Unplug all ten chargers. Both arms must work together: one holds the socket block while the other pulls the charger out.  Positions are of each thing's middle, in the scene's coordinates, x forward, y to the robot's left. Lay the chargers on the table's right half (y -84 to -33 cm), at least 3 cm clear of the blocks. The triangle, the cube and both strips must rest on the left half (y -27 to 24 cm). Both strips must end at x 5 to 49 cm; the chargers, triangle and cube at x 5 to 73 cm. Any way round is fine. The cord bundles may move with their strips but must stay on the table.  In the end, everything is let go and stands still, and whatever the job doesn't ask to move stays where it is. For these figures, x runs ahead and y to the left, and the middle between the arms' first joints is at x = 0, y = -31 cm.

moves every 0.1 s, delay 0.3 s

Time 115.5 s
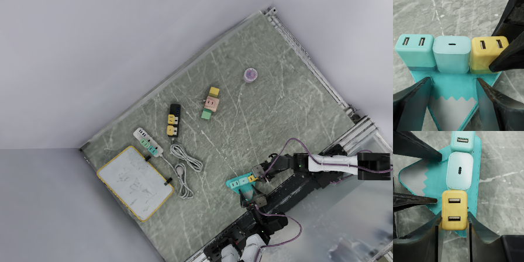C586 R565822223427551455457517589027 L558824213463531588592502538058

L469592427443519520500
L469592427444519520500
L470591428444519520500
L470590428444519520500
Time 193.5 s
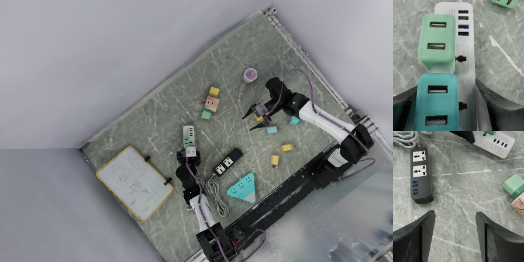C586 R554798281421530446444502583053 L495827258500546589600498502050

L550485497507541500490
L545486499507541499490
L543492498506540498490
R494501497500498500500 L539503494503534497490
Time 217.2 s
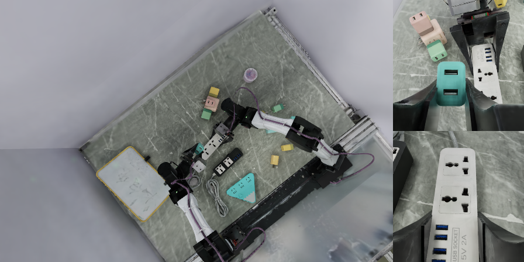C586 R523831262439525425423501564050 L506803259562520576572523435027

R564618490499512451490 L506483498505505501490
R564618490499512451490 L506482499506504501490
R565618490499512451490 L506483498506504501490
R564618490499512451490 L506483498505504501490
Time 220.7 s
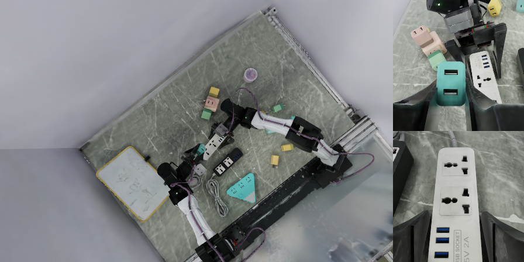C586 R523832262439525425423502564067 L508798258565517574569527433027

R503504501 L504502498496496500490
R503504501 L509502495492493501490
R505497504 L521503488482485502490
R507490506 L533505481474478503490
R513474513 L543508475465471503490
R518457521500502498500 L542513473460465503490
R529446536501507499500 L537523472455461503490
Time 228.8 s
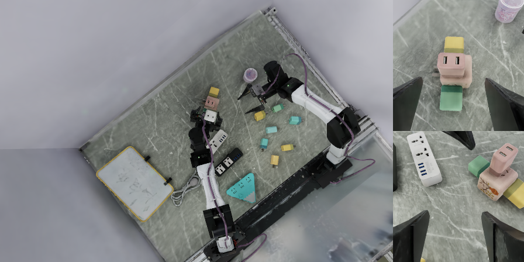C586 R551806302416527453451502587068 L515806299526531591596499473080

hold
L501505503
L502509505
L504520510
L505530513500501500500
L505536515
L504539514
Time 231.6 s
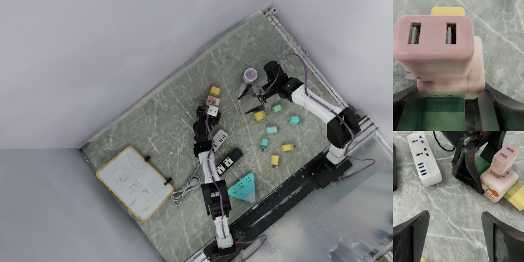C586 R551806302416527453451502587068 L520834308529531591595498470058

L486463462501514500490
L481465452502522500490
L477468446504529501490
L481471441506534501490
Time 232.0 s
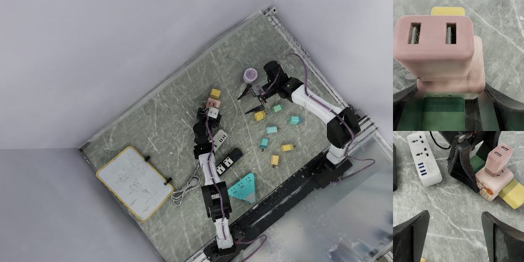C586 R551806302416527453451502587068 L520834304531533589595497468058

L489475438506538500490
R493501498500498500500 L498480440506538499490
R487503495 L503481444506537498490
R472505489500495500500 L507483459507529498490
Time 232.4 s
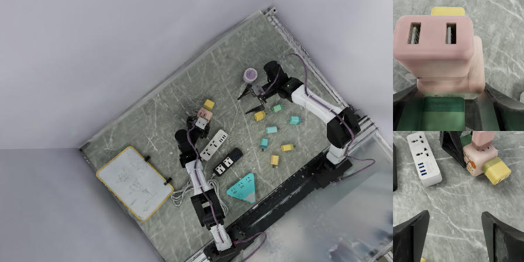C586 R551806302416527453451502587068 L509832291547534581587496451058

R459508481500493500500 L510494468506523496490
R445507477501490501500 L514507473502515493490
R440508476502490501500 L515513478499511491490
R442507479502491501500 L514539466486504491490
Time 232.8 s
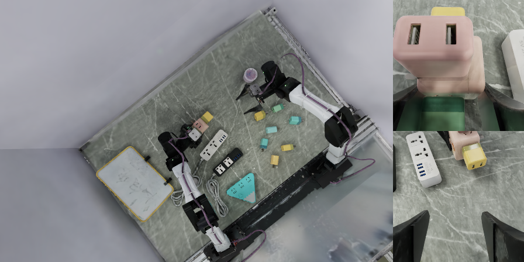C586 R548807301417527451450504586068 L505830280565535568571502430058

R446507481501492501500 L513566454473499492490
R458505486501494501500 L513577448467497492490
R470503489500496500500 L513587442462495493490
R485501493 L514598434458494495490
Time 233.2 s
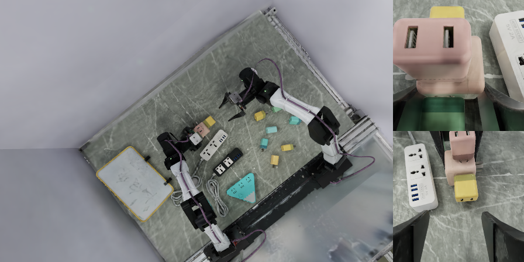C586 R530811293424527441439502579068 L507834276571534562565503424058

R494499496 L515608427453494496490
R498498498 L515608427453494496490
R498498498 L515607427453494497490
R498498498 L515607427453494497490
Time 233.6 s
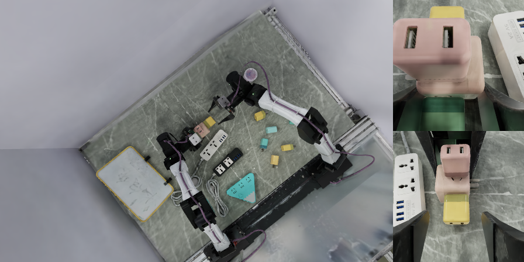C586 R520813290427527437435501576068 L507834276572532562565502424058

R498498498 L515607427454494497490
R498498498 L515606427454494497490
R498498498 L515606427454494497490
R498498498 L515605428454494497490
R498498498 L515605428454494497490
R498498498 L515605428454495498490
R498498498 L515605428454494498490
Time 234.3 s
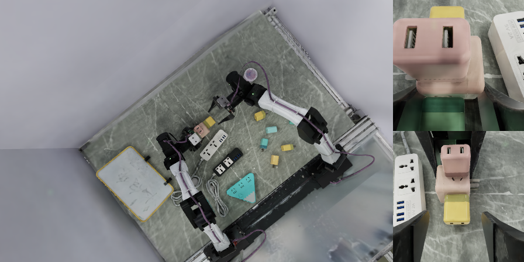C586 R520813290427527438436502576068 L507834276572531562565502424058

R498498498 L515605428454494497490
R499499498 L515606427454494497490
L514605428454494498490
L515605428454495498490
L515605428454494498490
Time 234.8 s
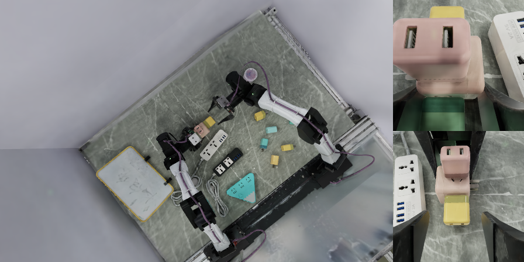C586 R520813290427527438436502577068 L507834276572531562565501424058

L514605428454494497490
R499502500 L514606427454494497490
R498505499 L514605428454494498490
R495512497 L515605428454495497490
R493519495 L515605428454495498490
R490529494 L515605427454494497490
R490537493 L515606427454494497490
R492542493 L515606427454494497490
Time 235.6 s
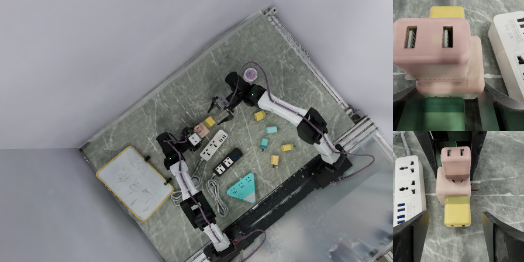C586 R519813289427527438436503576068 L507834276572531562565501424058

R493542494 L515605428454495498490
R494533497 L515605428454494498490
R495524499 L515605428454494497490
R497514500502500503460 L515606427454494497490
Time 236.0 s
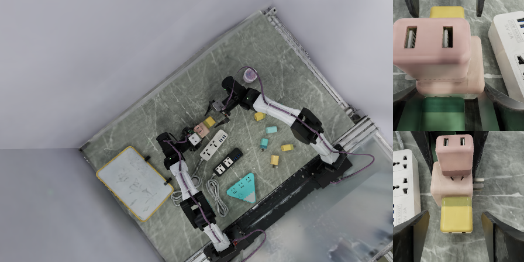C586 R517822286428528437435504576068 L507834276572531562565501424058

R499508500501500502460 L514605428454494498490
R500507499501500502472 L515605428454495498490
R500507499501500501488 L515605428454495498490
R500507500501500502488 L514605428454494498490
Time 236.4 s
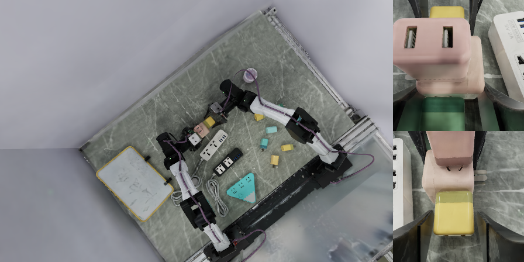C586 R515828286427528437435503576049 L507834276572531562565501424058

R500507500501500501488 L515606427454494497490
R500507500 L515606427454494497490
R500507500 L514605428454495498490
R500507499 L515605428454495498490
R500507499 L515605428454495497490
R510510519501506497490 L511607425453493497490
R520514539501512493490 L506608423453492498490
R525517545501514492490 L504609422452491498490
R529519549500515490490 L500608421452490498490
R534520555500517489490 L497609420452490498490
R539520561499519487490 L495610419451489498490
R544518568499521486490 L495610419451489498490
R549516575499523484490 L495610419451489498490
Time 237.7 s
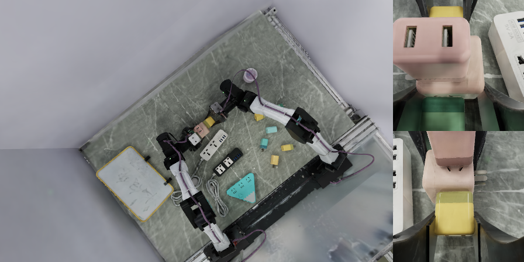C586 R515828286427527437435503576042 L507834276572531562565501424058

R548505574499523484490 L495610419451489499490
R547494573500523485490 L495610419451489499490
R544481572501523486490 L493610419451489500490
R541468572502522488490 L491609418451488501490
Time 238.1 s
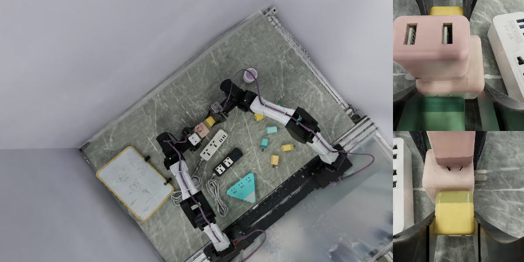C586 R516829286427528437436505576042 L507834276573530562564501424058

R538469572503521490490 L489610418450487501490
R523470550505514496490 L491609419450488501490
R506473514504504500490 L492609421450488502490
R496476491503498501490 L493609421450488502490
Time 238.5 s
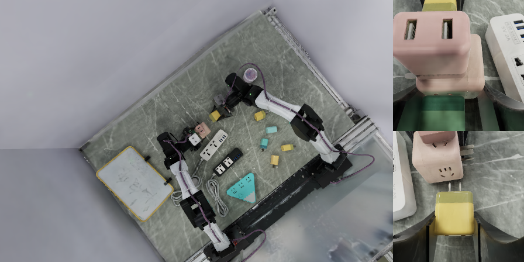C586 R525828298423536447448515584042 L508835276574529561564500423058

R496475492503498503490 L493609421450488502490
R498474499504499504490 L493609421450489502490
R499473504504500504490 L493609421450488502490
R499473504504500505490 L493609421450488502490
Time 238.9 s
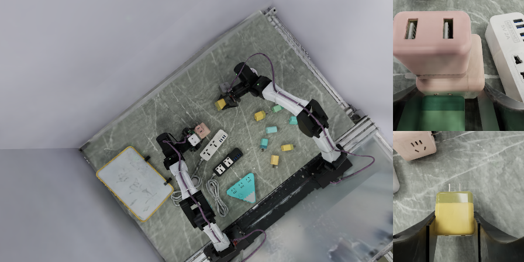C586 R529828306421540453456517588041 L507835276574529561564500423058

R499473504504500505490 L493610420450488502490
R499473504504500505490 L493609421450488502490
R499473504504500505490 L493609421450488502490
R499473504504500505490 L493609421450489502490
R499473504504500505490 L493609421450489502490
R499475504504500504490 L493609421450488502490
R500482503503499503490 L493610420450488502490
R501493501 L493610420450488502490
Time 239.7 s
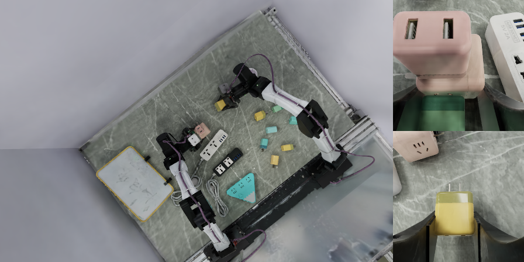C586 R528827306421540453456516588041 L507835276574529561564500423058

R501502500 L493609421450488502490
R501504500 L493609421450488502490
R501504500 L493609421450489502490
R501504501 L493609421450489502490
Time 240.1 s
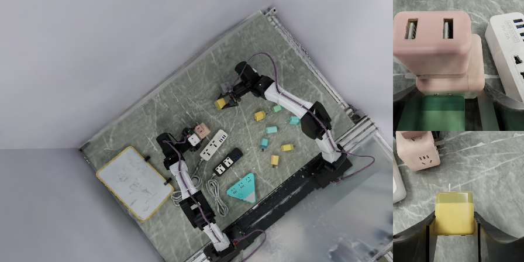C586 R528820306420539455455512589041 L507835276574529561564500423058

R501503501 L493609421450488502490
R500503501 L493610420450488502490
R500504501 L493610420450488502490
R500503501 L493609421450489502490
R500503501 L493609421450488502490
R511501499502497500490 L493609421450488502490
R522499497504495500490 L493610420450488502490
R541499493508491499490 L493609421450488502490
R558498491511488498490 L493609421450489502490
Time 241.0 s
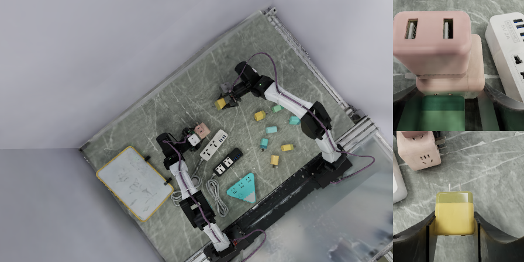C586 R528820306420539454455512589041 L507835276574529561564500423058

R553511493509489498490 L493609421450488502490
R542526493507491498490 L493609421450488502490
R525544493503493498490 L493610420450488502490
R515556491500495497490 L493609421450489502490
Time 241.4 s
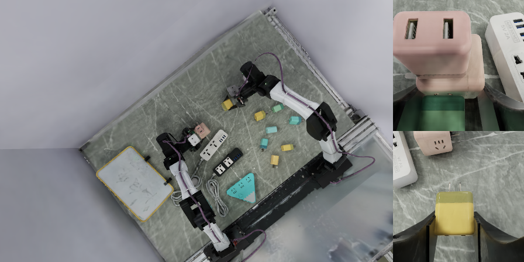C586 R538818305423544453450505586041 L507835276574529561564500423058

R508549495499497498490 L493609421450488502490
R505548498498498498490 L493609421450488502490
R504541498497499498490 L493610420450488502490
R505534498497499498490 L493609421450489502490
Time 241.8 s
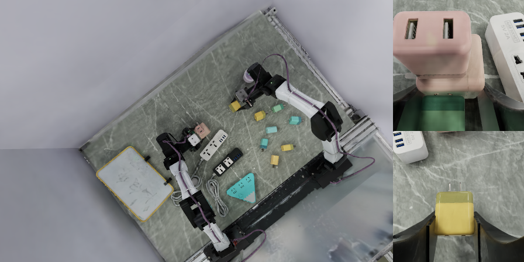C586 R545823304426546451445499583041 L507835276574529561564500423058

R505527497497499498521 L493609421450489502490
R505525498497499498521 L493609421450488502490
R505525497497499497518 L493610420450488502490
R505525497497499497500 L493610420450488502490
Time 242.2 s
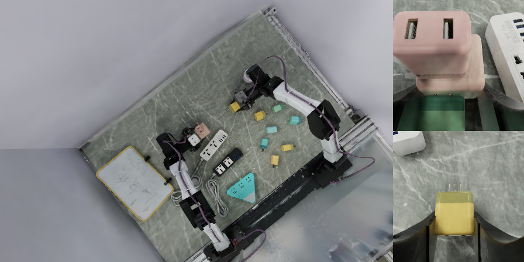C586 R545828304426546451444499583042 L507835276574529561564500423058

R506525497496499497500 L493609421450488502490
R506525497496499497500 L493609421450489502490
R506525497496500497500 L493609421450488502490
R506525497496500497500 L493609421450488502490
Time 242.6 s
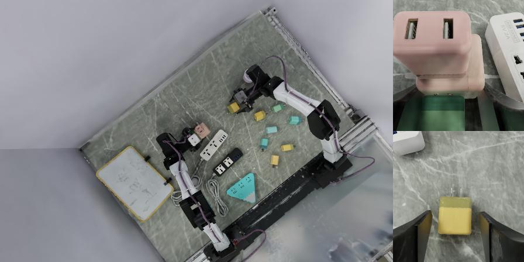C586 R545828304426546451444498583061 L507835276574529561564500423058

R506525497496500497500 L493610420450488502490
R506517496495500496500 L493609421450489502490
R506510496495500496500 L493609421450489502490
R505492495495499496500 L493609421450488502490
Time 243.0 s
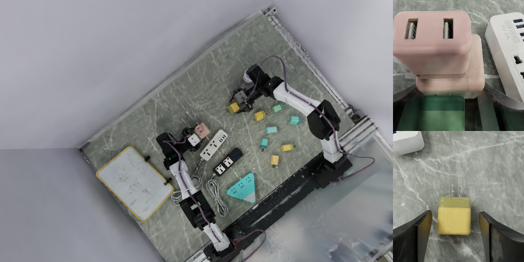C586 R545828304426546451444497583061 L507835276574529561564500423058

R503473494495499496500 L493610420450488502490
R490456489495498498505 L493610420450488502490
R479446482496497500505 L493609421450488502490
R462444470494495501500 L493609421450489502490
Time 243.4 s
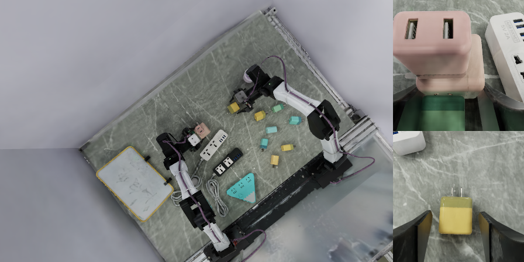C586 R545827304426547451444499583061 L507835276574529561564500423058

R448448457492493500500 L493609421450489502490
R441458451490493499500 L493609421450488502490
R440471451488493498500 L493610420450488502490
R448501456486496493500 L493610420450488502490
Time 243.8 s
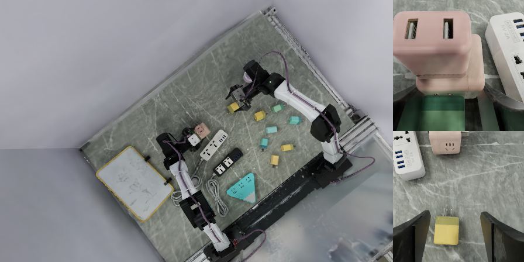C586 R539812304426545451443495582065 L507835276574529561564500423058

R455524461486497490500 L493609421450489502490
R470537470487499488500 L493609421450488502490
R479537478490501490500 L493609421450489502490
R489532489493502491500 L493610420450488502490
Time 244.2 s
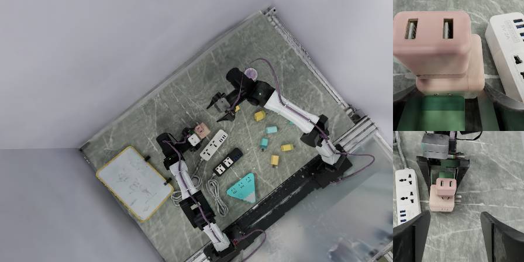C586 R516789288427538444436488576065 L507835276574529561564500423058

R493527498495502494500 L493609421450488502490
R495524502497502495500 L493610420450488502490
R496524503497501496500 L493609421450488502490
R496525502498501496500 L493609421450488502490
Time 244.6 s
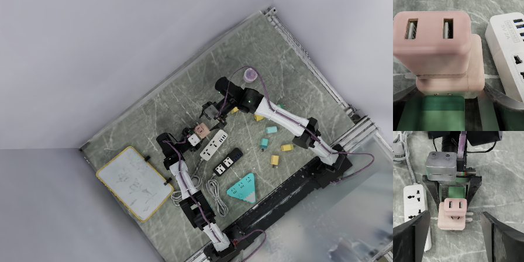C586 R510793280430538440434497575065 L507835276574529561564500423058

R496525502498501496500 L493609421450489502490
R496525502498501496500 L493609421450489502490
R496525502498501496500 L493609421450488502490
R497525502498501496500 L494610420450488502490
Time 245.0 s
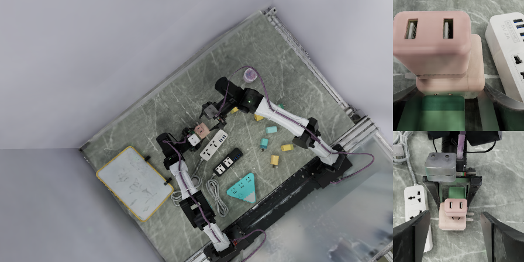C586 R510793280429538440435498576065 L507835276574529561564500423058

R497526502498500496500 L493610420450488502490
R497526502498500496500 L493609421450489502490
R497525502498500495500 L493609421450488502490
R497525502498500495500 L493609421450488502490
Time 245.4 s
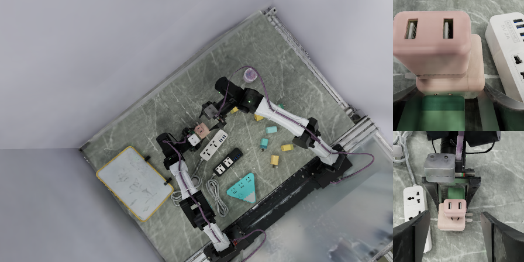C586 R510793281429537440435498576065 L507835276574529561564500423058

R497526501498500495500 L493610420450488502490
R499529501497500495500 L493609421450489502490
R499530500497500494500 L493609421450488502490
R499531500497500494500 L493609421450488502490
R499529501497500495500 L493610420450488502490
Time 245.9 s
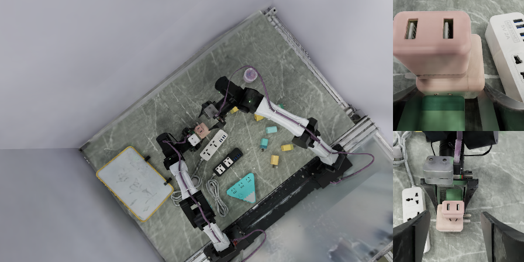C586 R509791281429537441435497576065 L507835276574529561564500423058

R499529501497500495500 L493609421450489502490
R499529501497500495500 L493609421450489502490
R499528501497500495500 L493609421450488502490
R498528501498500495500 L493610420450488502490
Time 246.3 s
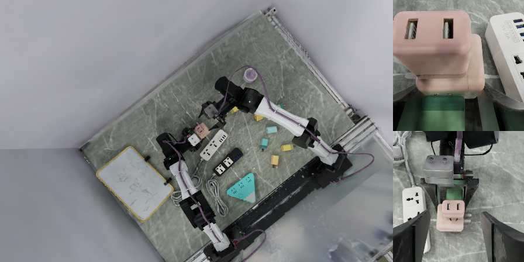C586 R509792281429537440435497576065 L507835276574529561564500423058

R498526501498500495500 L493610420450488502490
R498525501498500496500 L493609421450489502490
R498523501498500496500 L493609421450489502490
R499521501498500496500 L493609421450488502490
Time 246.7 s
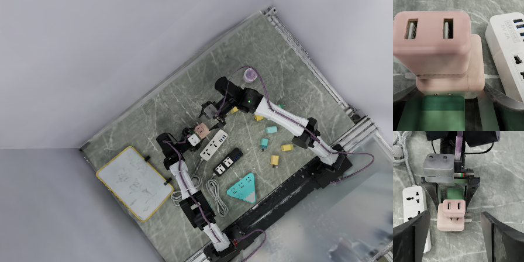C586 R509793281429537440435498576065 L507835276574529561564500423058

R499521501498500496500 L493610420450488502490
R497524499498500496500 L493610420450488502490
R496528498498500496500 L493609421450489502490
R492537494498501496500 L493609421450488502490
R489546491498501496500 L493609421450489502490
R487552489499501497500 L493610420450488502490
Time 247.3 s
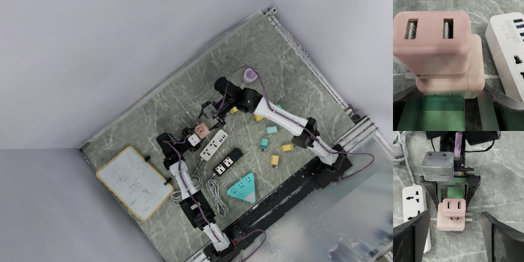C586 R509794281429537440435499576065 L507835276574529561564500423058

R484546489 L493609421450489502490
R484545492 L493610420450488502490
R485545495 L493609421450489502490
R488541498 L493610420450488502490
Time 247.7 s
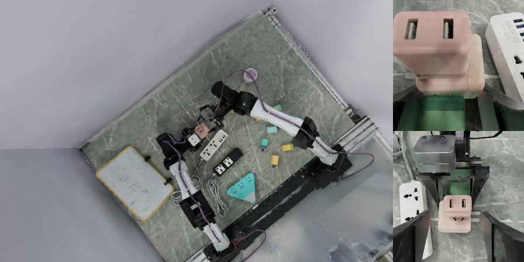C586 R509803279431539440435503576065 L507835276574529561564500423058

R490540499 L493609421450488502490
R493533499499501498463 L493610420450488502490
R496527499499500498463 L493609421450488502490
R497523498499500497474 L493609421450489502490
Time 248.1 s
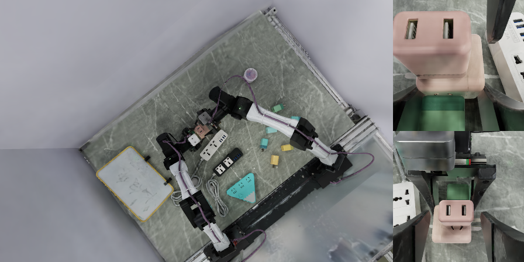C586 R505811276430538440435500576065 L507835276574529561564500423058

R497523499500500498488 L493609421450489502490
R498523499500500497488 L493609421450489502490
R498523499500500497488 L494610420450489502490
R498523499 L494610420450489502490
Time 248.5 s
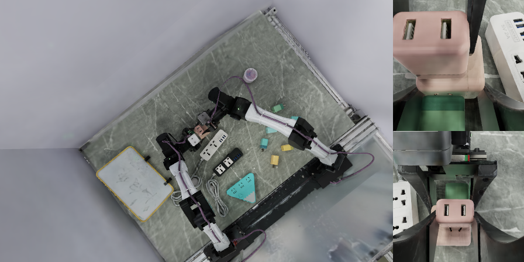C586 R504814276429537440435501576041 L507835276574529561564500423058

R498523499 L494610420450489502490
R498523499 L494610420450489502490
R498522499 L494610420450489502490
R493479504503499508490 L495610421450489502490
R489436508506498518490 L495610421450489502490
R489422510507497522490 L495610421450489502490
R489408511509496526490 L495610421450489502490
R489396509510495530490 L495610421450489502490
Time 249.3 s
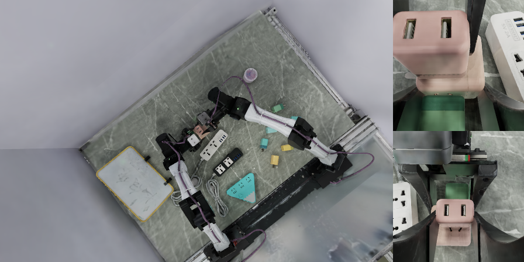C586 R504814276430537439435500576041 L507835276573529562564500423058

R489384510511494534490 L495610421450489502490
R492380510512494535490 L496610422450489502490
R499388508512494532490 L498610422450489502490
R512417512508495522490 L498609422450489502490
